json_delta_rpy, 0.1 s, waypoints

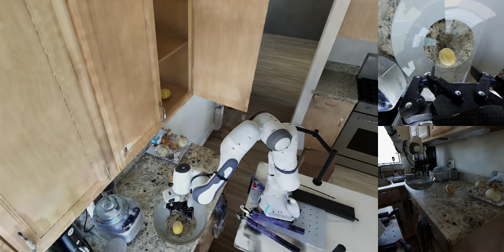R 428 385 122, 0 18 -98, -100 -2 0, 87. Camera 114 932 1273, 33 -70 -64, -91 -42 0

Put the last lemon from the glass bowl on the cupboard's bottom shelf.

{"arm": {"position": {"x": 4.4, "y": 2.8, "z": -3.7}, "rotation": {"roll": -0.4, "pitch": -0.1, "yaw": -0.4}, "grip": 1.00}}
